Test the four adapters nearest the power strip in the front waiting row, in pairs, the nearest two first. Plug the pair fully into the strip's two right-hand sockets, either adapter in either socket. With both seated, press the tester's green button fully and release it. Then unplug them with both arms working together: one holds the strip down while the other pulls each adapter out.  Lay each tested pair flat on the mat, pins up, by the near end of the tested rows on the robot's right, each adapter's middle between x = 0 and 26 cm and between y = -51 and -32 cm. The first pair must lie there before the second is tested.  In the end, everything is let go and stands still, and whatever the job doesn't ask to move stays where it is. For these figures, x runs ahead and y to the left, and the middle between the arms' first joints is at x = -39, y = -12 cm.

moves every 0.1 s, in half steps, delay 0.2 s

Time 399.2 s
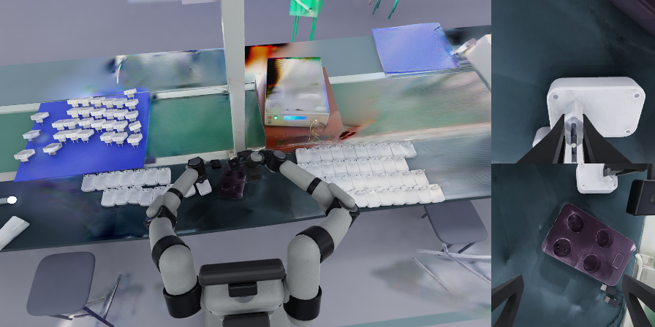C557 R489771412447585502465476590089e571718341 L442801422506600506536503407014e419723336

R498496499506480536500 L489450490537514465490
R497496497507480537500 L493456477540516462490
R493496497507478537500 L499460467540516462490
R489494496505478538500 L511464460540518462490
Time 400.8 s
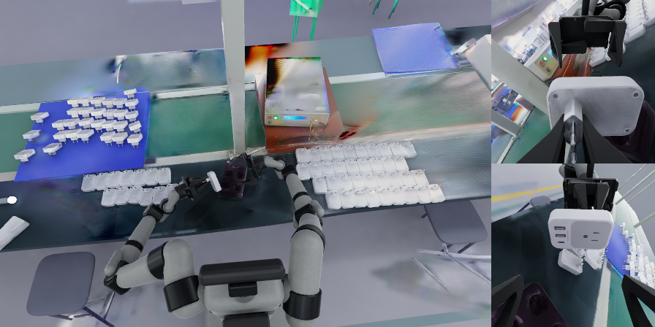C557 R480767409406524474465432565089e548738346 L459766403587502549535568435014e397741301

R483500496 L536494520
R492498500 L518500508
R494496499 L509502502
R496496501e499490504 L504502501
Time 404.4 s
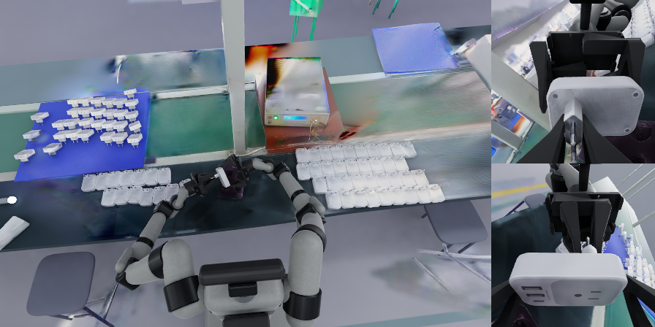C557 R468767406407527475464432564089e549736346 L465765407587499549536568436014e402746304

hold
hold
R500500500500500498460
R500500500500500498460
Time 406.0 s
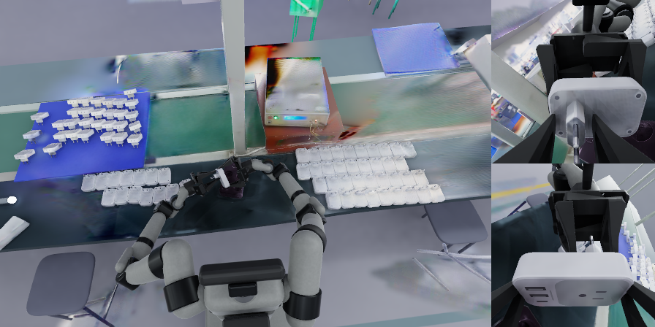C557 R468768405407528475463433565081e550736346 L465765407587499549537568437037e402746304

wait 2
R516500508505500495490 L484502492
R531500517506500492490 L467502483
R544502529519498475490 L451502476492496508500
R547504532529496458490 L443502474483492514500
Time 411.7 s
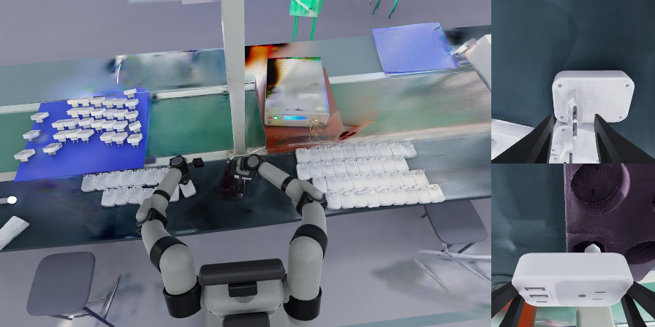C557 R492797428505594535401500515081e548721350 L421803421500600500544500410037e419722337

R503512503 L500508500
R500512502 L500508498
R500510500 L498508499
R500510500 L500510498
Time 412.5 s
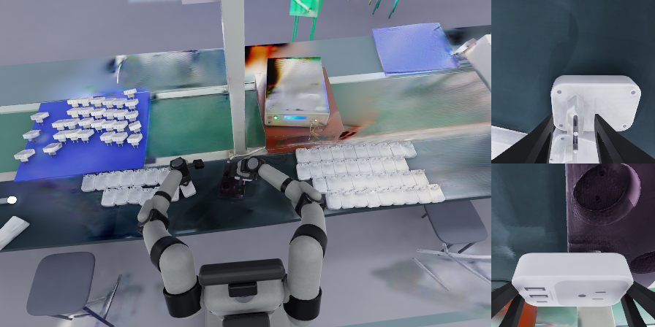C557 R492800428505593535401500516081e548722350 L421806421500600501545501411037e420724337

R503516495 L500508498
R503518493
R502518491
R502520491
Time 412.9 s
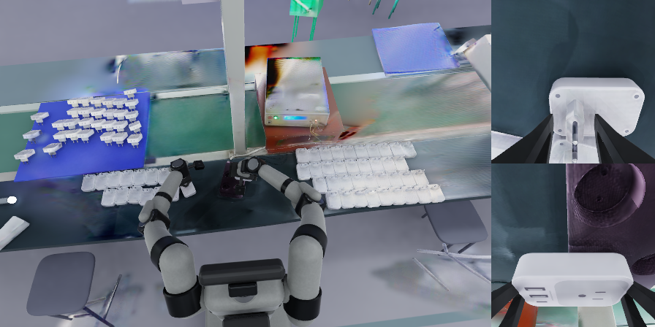C557 R492800428505593536401499516081e548723350 L421808421500600501545501411037e420724337

R502520491
R504522489
R504520489
R502516491
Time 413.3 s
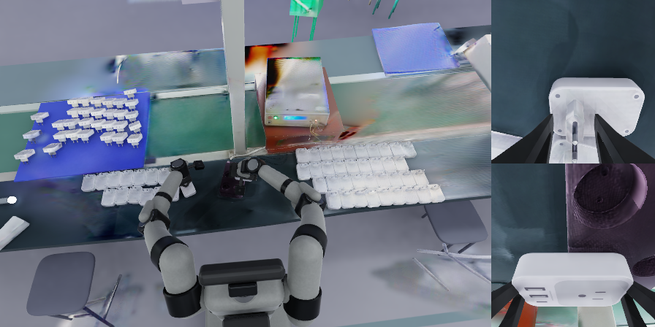C557 R492802428505593536401499516081e547723350 L421808421500600501545501411037e420724337

R503514493
R500500500
hold
hold
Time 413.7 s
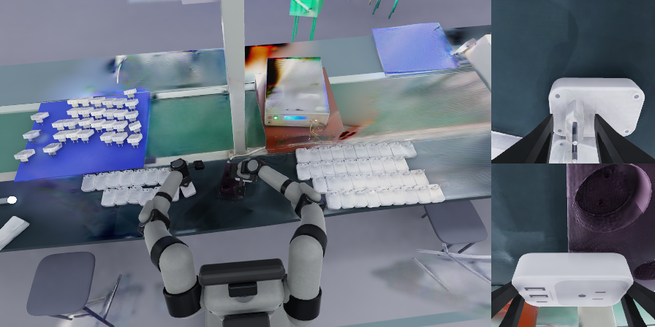C557 R492802428506593536401500516081e547723350 L421808421500600501545501411037e420724337

hold
hold
R502500500502500500514 L500500500500500500463
R502500500502500500509 L500500500500500500463
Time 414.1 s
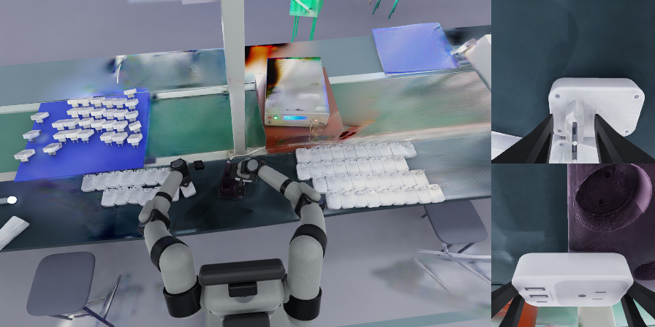C557 R492802428506593536401500516081e547723350 L421808421500600501545501411037e420724337

R500500498500500500509 L500500500500500500477
L500500500500500500488
R502486500 L500482500502500500488
R502470500500502502500 L500466500501502498487
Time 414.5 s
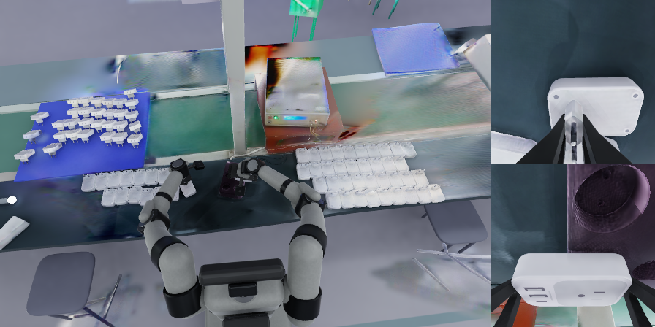C557 R492802428505593536401500515089e548723350 L421808421500600501545501410014e419724336

R502458501494502512500 L500450500512506489490
R503450505488504519500 L492438502523508482490
R505448505479504534500 L495434495535512473490
R500448502473504543500 L501440485539516466490
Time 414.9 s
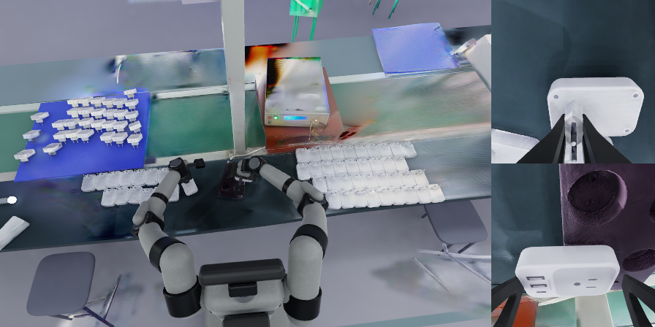C557 R491796427499595531402493517089e550721350 L424799422508599510540506409014e412723331

R505454495468504547500 L514450470541518464490
R502456489466504549500 L522454464541518464490
R494454483467504551500 L536458461541520464490
R484454477467504551500 L540462462543518463490
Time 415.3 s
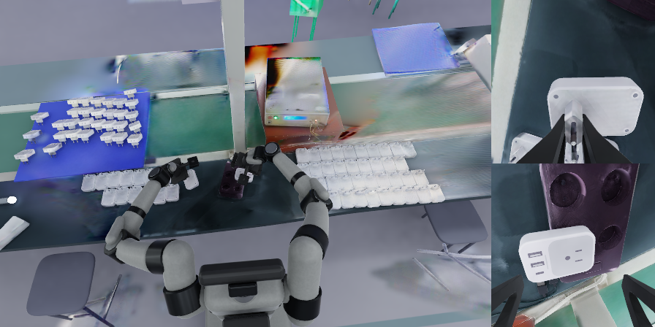C557 R492785426463593508411463527089e551719351 L430785418540583539530528409014e396722314

R483458469467504551500 L542464461542518461490
R484464467467504551500 L546466460542520461490
R487468464466502549500 L549464462542520461490
R488468466466502549500 L553460463542520461490
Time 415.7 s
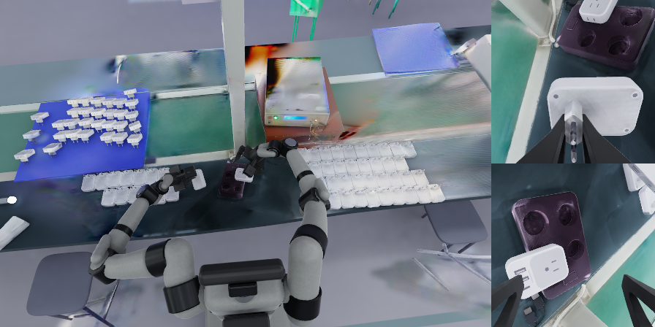C557 R489776421435576492428443539089e549719352 L439777412563558552528546416014e391725304

R482464465467502551500 L553460465542520459490
R482466465467504551500 L551460465544520459490
R475476465471502544500e514540482 L556468475539516464490
R473486465477502534500e526542478 L560470484532514470490
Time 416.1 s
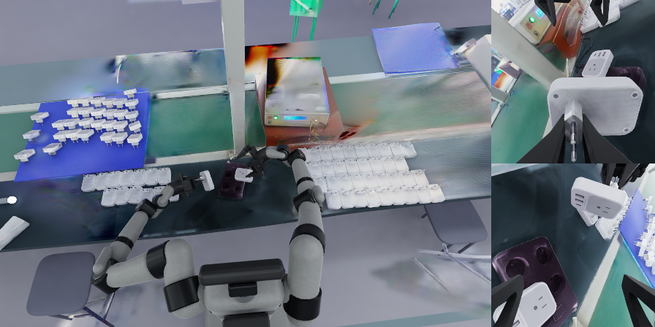C557 R485766415411540479455432558089e547725351 L451768404584516552532564430014e394735300

R464500469486502518500 L559476507520508481490
R458508479493502506500 L555482526510504491490
R462504486 L545486526505502497490
R470498493 L534490521
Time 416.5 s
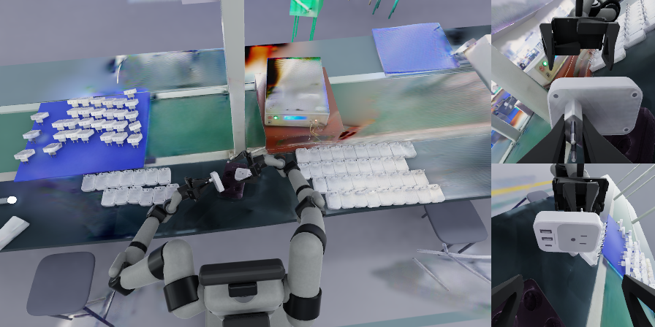C557 R479767409407527476464433565089e548729349 L461766404587501549536568436014e399744301

R485496497 L517498510
R496496499 L505500505
R498496500
R501498504
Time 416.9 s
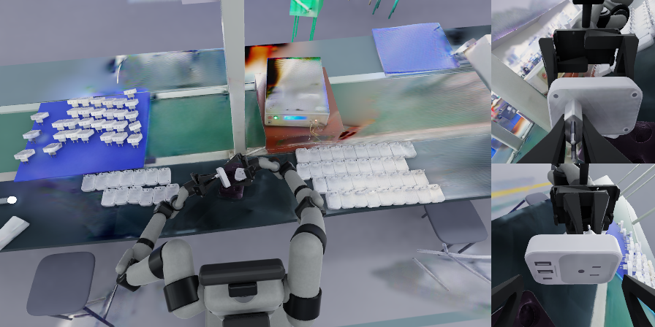C557 R474767407407526476464433565089e548729349 L465764407587499549536568436014e402747304

R503498503
hold
hold
hold
hold
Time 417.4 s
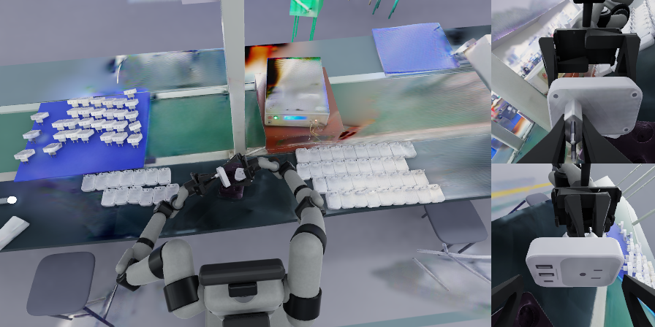C557 R474767407407527476464433565089e548729349 L465764407587499549536568437014e402747304

hold
R496500501
R492502500
R487502497
R487500497
R486500495
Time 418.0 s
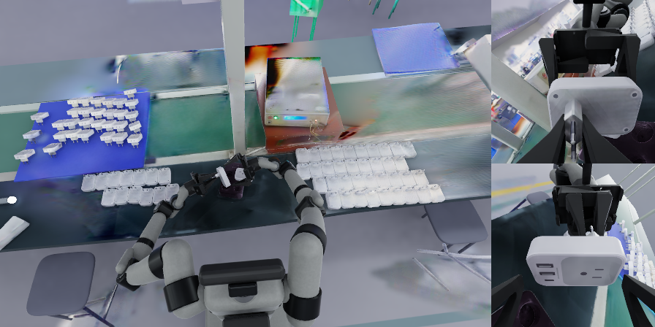C557 R474767408407527476464433565089e548728349 L465764407587499549536568436014e402747304

R484500493502500500500
R482500494
R489500496
R491502498
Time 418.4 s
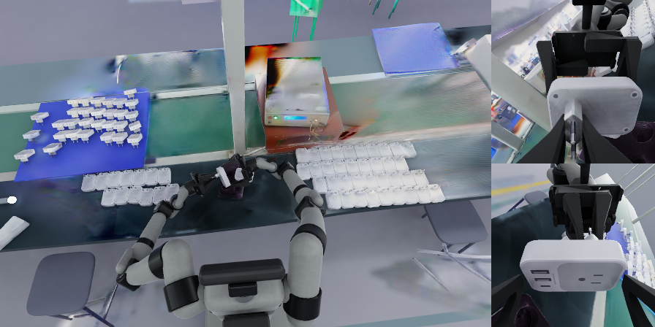C557 R472767407407528476464432564089e548728349 L465764407587499549536568436014e402747304

R487502497
R485502495
R484502493
R488502494
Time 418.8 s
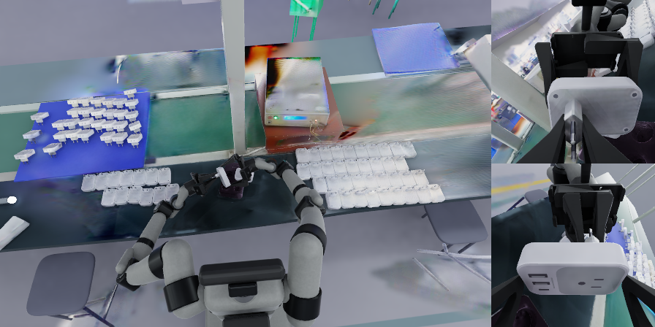C557 R471768407407528477464432564089e548728349 L465764407587499549536568436014e402747304

R493500496
R493498496
R495500497
R495500497
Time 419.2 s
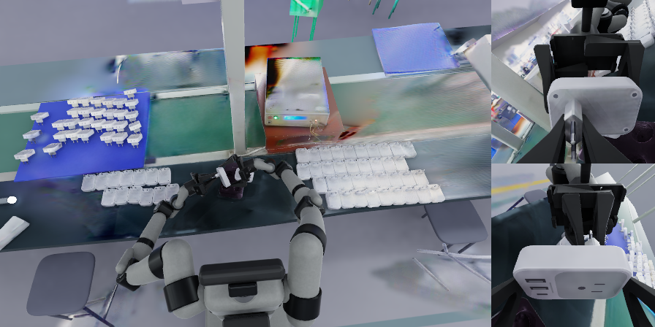C557 R470768407407528477464432564089e547728349 L465764407587499549536568436014e402747304

R497500497
hold
hold
hold
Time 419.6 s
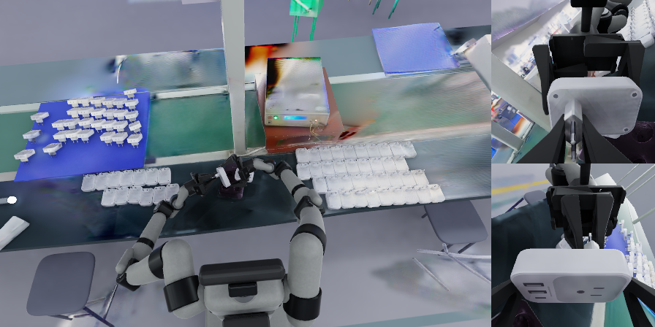C557 R469768406407528477464432564089e547728349 L465764407587499549536568436014e402747304

R500498500500500500460
R500498500500500500460
R500500500500500500460
R500500500500500500460
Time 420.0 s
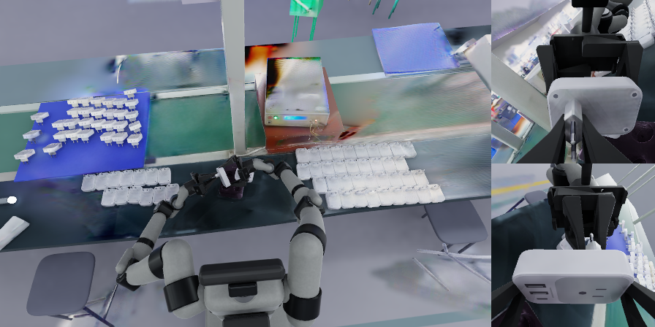C557 R469768406407528477464432564081e547728349 L465764407587499549536568436014e402747304

R500500500500500500460
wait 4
L500500500500498500522
L500500500500498500521
L500504500500500500519
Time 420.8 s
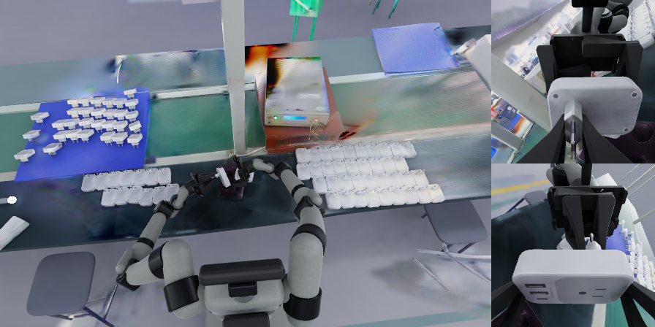C557 R469768406407528477464432564081e547728349 L465764407587500549536568436023e402747304

hold
hold
hold
hold
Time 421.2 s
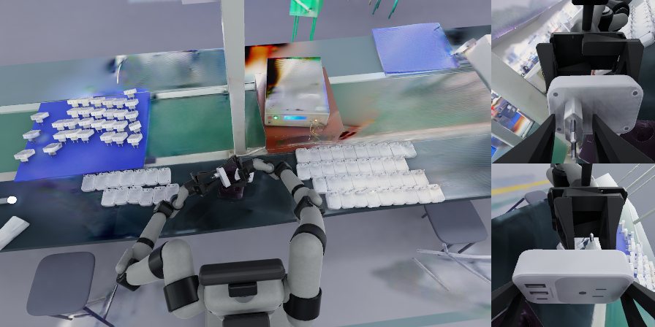C557 R469768406407528477464432564081e548728349 L465764407587500549536568436034e402746304

R514500505503500495490 L486498491
R529500510506500490490 L469500483
R541502509518498473490 L447504475488500503500
R544504502527496459490 L436506472477498505500
R544500502535494449490 L441522485460500512500
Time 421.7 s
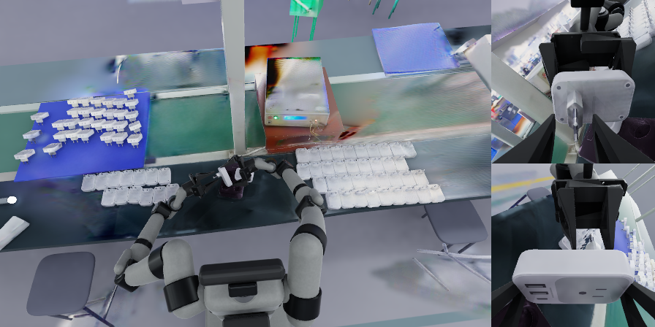C557 R474770406412541478454433559081e552722349 L459764404587501549536566434034e398742302

R549496507540496443490 L449540500445500513500
R549500507542496441490 L470550530442500514500
R546504506542496443490 L486554553442500514500
R539512509541496445490 L502552561445500511500
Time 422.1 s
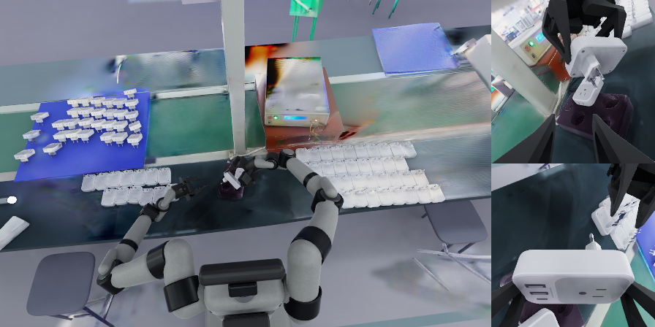C557 R481773405433573487430443542081e559708347 L451772404586524545531544416034e394734302

R533520509540494443490 L518542558448502506500
R522526513540494443490 L516532552456502506500
R513526513540494443490e480476503 L516524543464500504500
R501526514539494446490e467488510 L515516529476502504500
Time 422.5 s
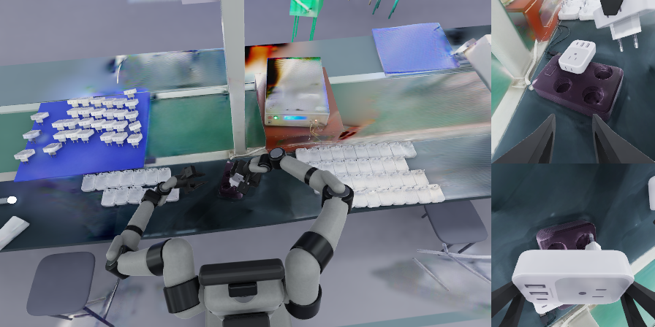C557 R488779406468594510410466526081e561697346 L451783415584545532529512405034e399733313

R496528509535492447490 L510516518482502502500
R494530512525494459490 L506510509490500502500
R492530516520496473490 L503504503
R496528519511500487490
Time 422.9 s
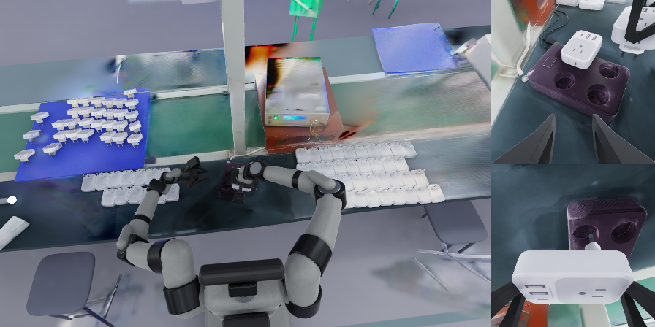C557 R489786408503594533401497517081e554695347 L452786420583550526529501404034e404733320

R501532514504500493490
R504524507
R500510502
hold
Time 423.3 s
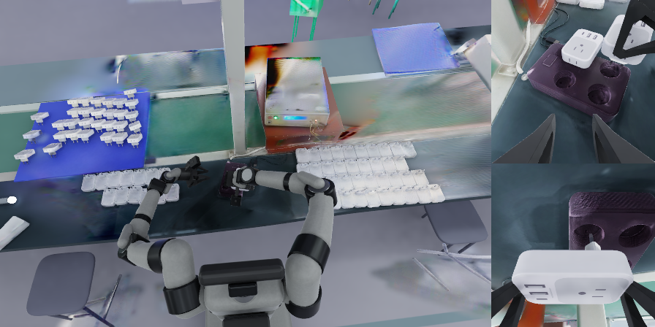C557 R489791411507593536401501517081e551697349 L452786419583550525529500404034e404733321

hold
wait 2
R500504502
R501510504
R503514503
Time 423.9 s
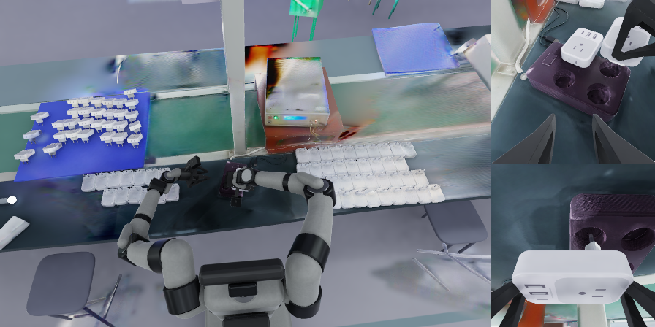C557 R489791411507593537401501516081e550698349 L452786419583550525529500404034e404733321

R503514503
R499512502500500502490
R499512504
R500512502
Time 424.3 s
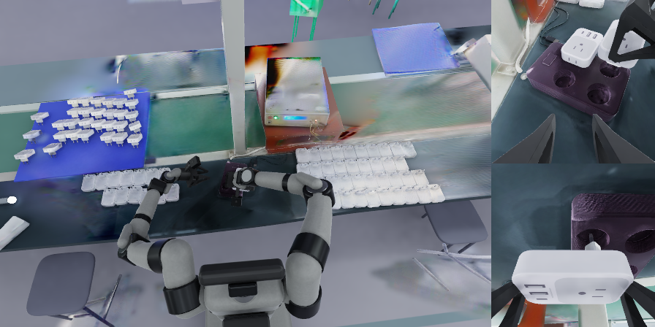C557 R489793412508593537401501517081e550700349 L452786419583551525529500404034e404733321

R501512504
R501512504
R500508502
hold
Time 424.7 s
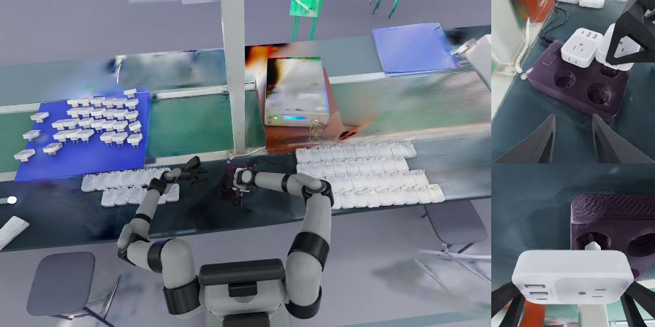C557 R490795412508593537401501517081e549701350 L452786419583551525529500404034e404733321

hold
hold
R498506499
R498510499499500502490
R498508499
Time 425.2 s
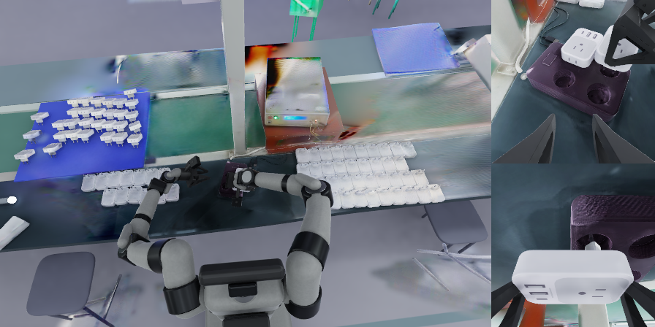C557 R490795412507593537401501517081e549701350 L452786419583551525529500404034e404733321

R502510500
R500510502
R500510500
R500510498
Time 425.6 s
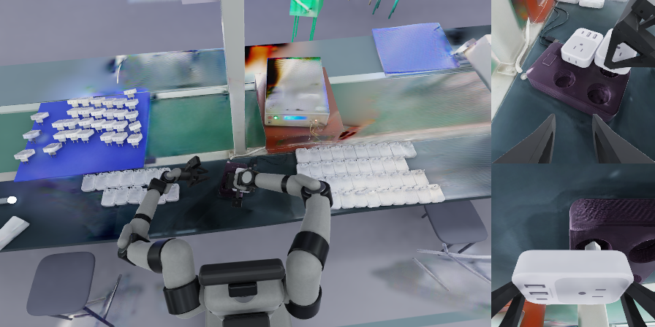C557 R490797412507593537401500517081e549702350 L452786419583551525529500404034e404733321

R500510498
R500510500
R500510498
R500510498
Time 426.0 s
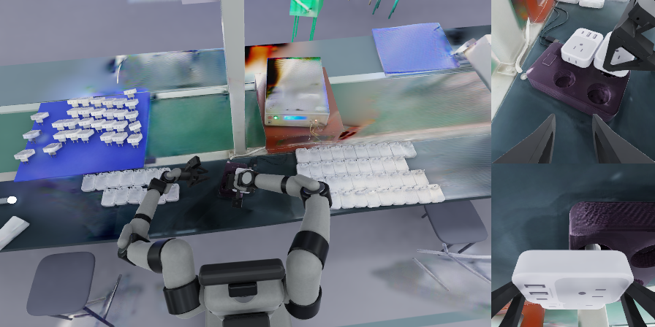C557 R489799412506593536401500517081e548703350 L452786419583550525529500404034e404733321

R501510496
R501512496
R503512495
R503514495
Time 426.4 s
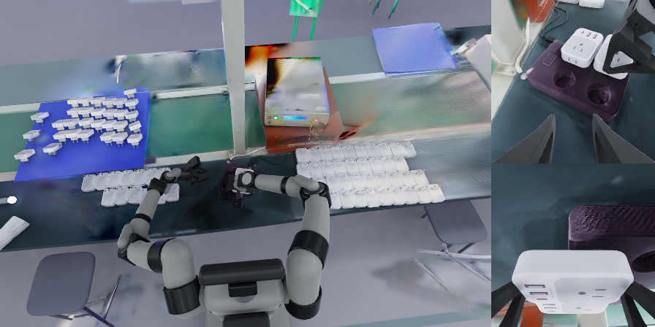C557 R489800412506593537401500517081e548704350 L452786419583550525529500404034e404733321

R503516493
R504518493
R504520491
R504520491
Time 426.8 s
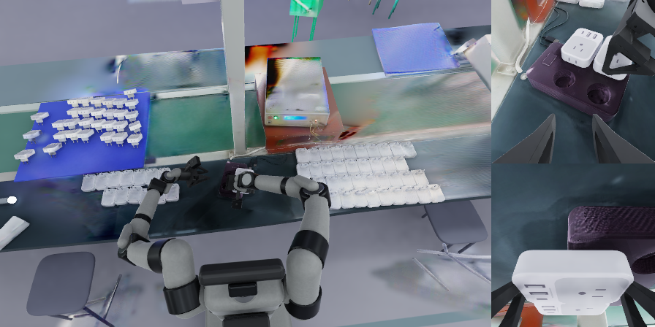C557 R489801412506593537401500517081e548705350 L452786419583550525529500404034e404733321

R504514491
R500500500500500500490
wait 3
R500500498500500500514
R501500498500500500509
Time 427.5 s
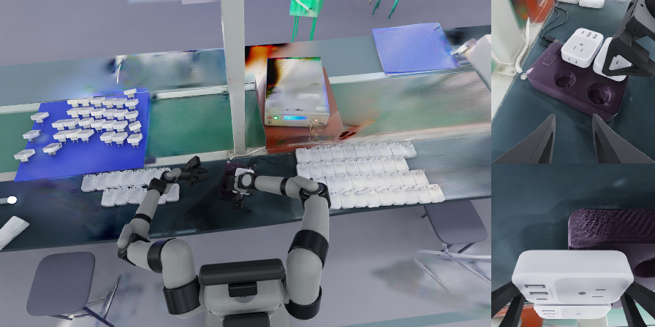C557 R489801412506593537401500517081e548705350 L452786419583551525529500404034e404733321

R501500498500500500509
hold
R500484500
R500468500500502502500
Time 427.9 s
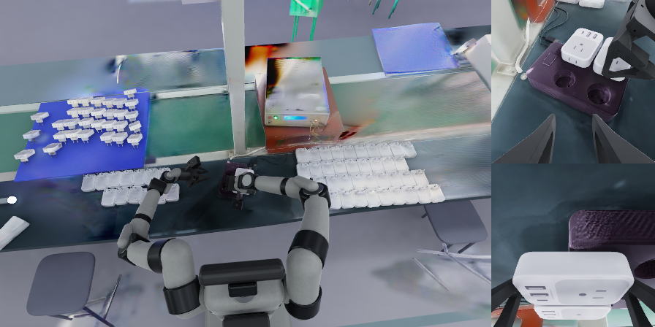C557 R489802412506593537401500516089e549704350 L452786419583551525529500404034e404733321

R503452503501512512500
R506446507501524520500
R514444515500536533500
R517444521500542543500
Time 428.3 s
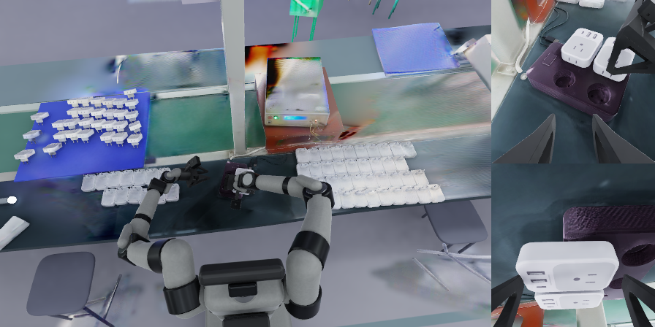C557 R488793411499593536404489526089e554702348 L452786419583551525529500404034e404733321

R528454532499546548500
R538470538497548548500
R542486539497548548500
R542492539497548548500
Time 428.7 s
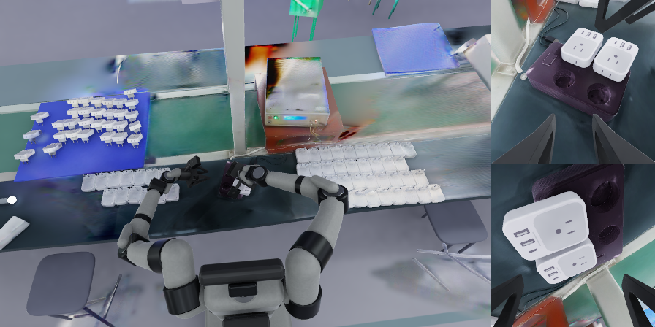C557 R491784418482590539422462550089e562702345 L452786419583551525529500404034e404733321

R541494544497548548500
R539494544497546548500
R539496544497546550500
R541498544497546550500
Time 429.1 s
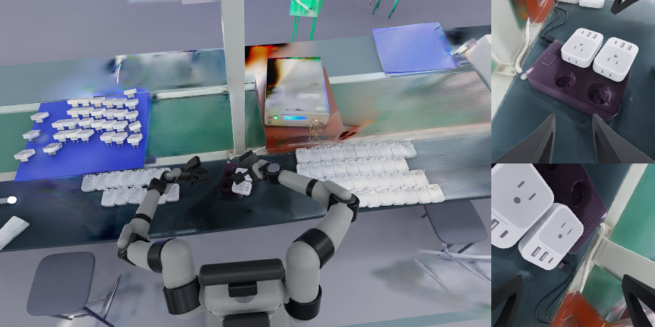C557 R498780427465581548459441570089e569708342 L452786419583551525529500404034e404733321

R541500542495548548500
R541502544495548548500
R540500546497546548500
R543504545497546548500
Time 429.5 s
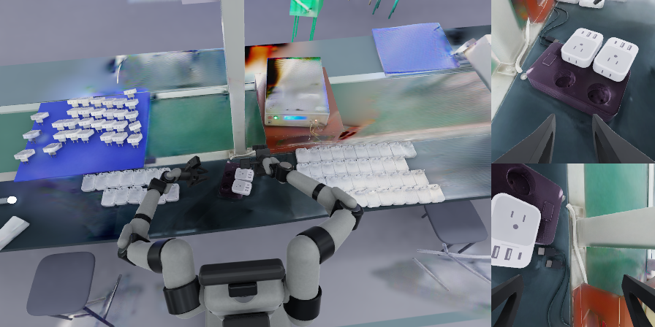C557 R504777437456567560506436576089e573716339 L452786419583551525529500404034e404733321

R539504544495546548500
R533504544495546550500
R533500544497546550500
R532502542497544550500
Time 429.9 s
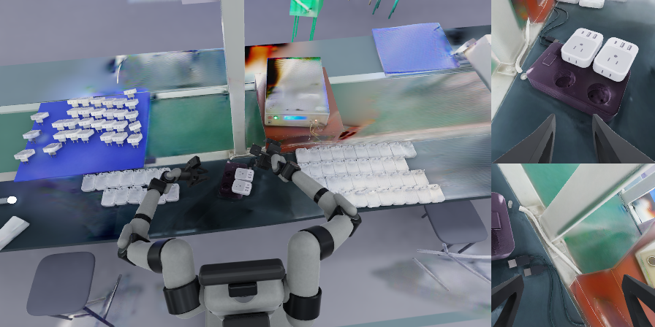C557 R514775449458550576556449565089e571727338 L452786419583551525529500404034e404733321

R527500547496538544500
R523496552497534540500
R510486559500520525500e450524522
R502482563501508512500e446504531
